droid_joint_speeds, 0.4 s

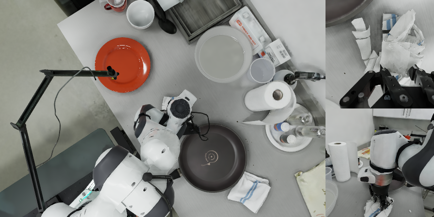R joints 12 42 3 -127 -12 168 -36, 488 157 65, -1 1 -100, -88 48 2, 36. Camera 411 138 1473, 3 4 -100, 83 -56 0

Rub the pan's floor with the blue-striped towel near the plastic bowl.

[-0.25, -0.64, 0.21, -0.25, 0.03, -0.39, -0.27, 1.00]
